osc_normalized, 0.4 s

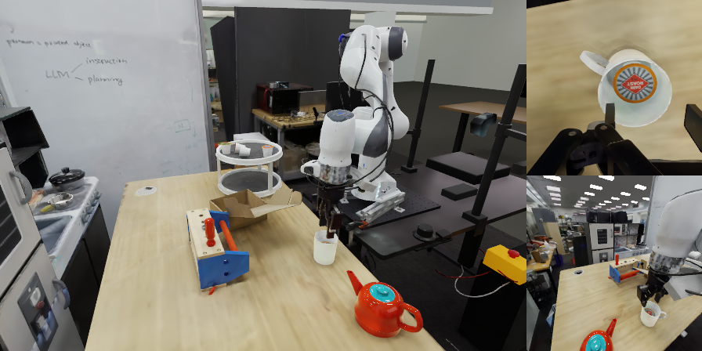R 446 327 116, 2 0 -100, 24 97 1, 62. Camera 904 944 610, -35 -85 -39, -92 38 0

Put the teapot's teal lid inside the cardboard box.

[0.006, 0.604, 0.082, 0.004, -0.001, 0.255, -0.26]
